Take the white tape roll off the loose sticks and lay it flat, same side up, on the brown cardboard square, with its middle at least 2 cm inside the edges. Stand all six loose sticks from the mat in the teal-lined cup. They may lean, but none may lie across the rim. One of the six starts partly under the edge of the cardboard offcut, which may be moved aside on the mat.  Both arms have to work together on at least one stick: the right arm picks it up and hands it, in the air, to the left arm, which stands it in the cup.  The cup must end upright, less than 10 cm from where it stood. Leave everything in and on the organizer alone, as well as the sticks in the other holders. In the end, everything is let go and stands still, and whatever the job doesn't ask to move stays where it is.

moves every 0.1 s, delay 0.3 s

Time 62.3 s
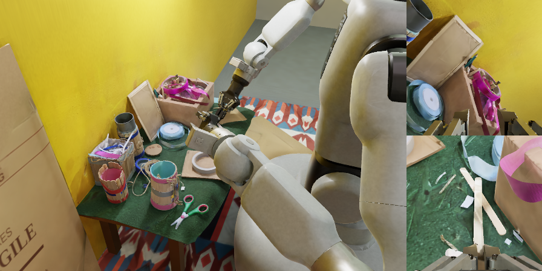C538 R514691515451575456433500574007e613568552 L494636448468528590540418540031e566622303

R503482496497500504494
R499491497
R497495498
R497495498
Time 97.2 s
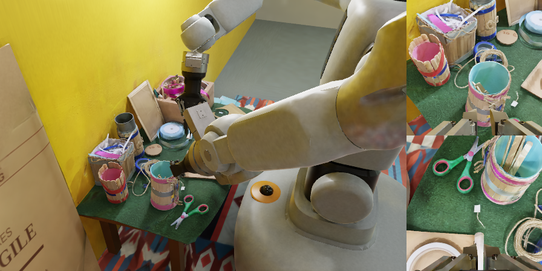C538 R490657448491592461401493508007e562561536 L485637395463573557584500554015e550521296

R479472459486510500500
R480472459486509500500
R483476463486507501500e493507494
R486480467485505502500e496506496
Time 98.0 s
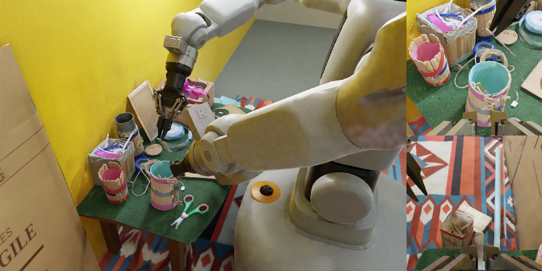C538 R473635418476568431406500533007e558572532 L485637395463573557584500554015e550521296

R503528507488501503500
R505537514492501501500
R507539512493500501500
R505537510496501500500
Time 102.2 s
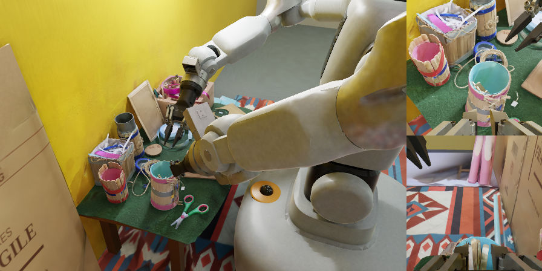C538 R478649430470543415406500533023e575590539 L485637395463573557584500554015e550521296

hold
hold
hold
hold
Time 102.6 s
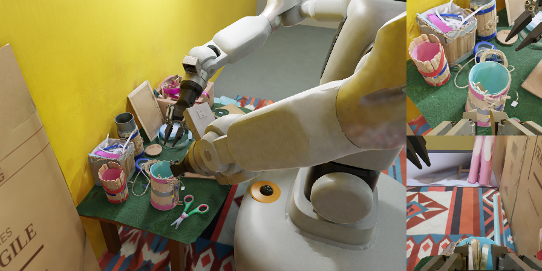C538 R478649430470543415406500533023e575590539 L485637395463573557584500554015e550521296

hold
hold
hold
hold
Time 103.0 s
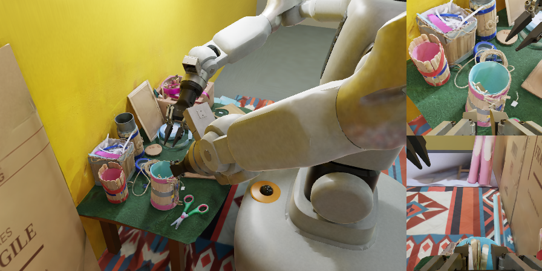C538 R478649430470543415406500533023e575590539 L485637395463573557584500554015e550521296

hold
hold
hold
hold
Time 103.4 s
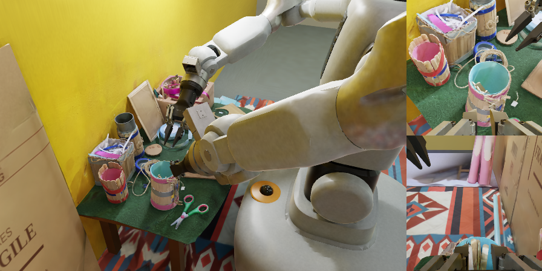C538 R478649430470543415406500533023e575590539 L485637395463573557584500554015e550521296

done
